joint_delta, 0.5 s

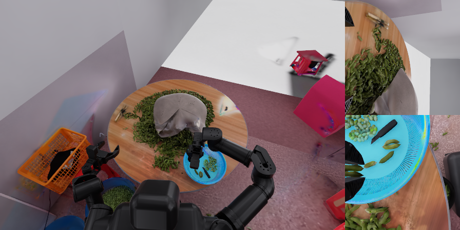R joints 77 -128 -76 -105 3 -28 79, 410 -179 132, 1 1 -100, 17 99 1, 19. L joints -2 11 28 -148 -1 70 -45, 475 332 228, 93 -25 -25, -26 -96 -1, 94. Camera -78 -67 1147, 65 2 -76, 2 -100 -1

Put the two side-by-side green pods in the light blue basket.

R560521563569629446371496
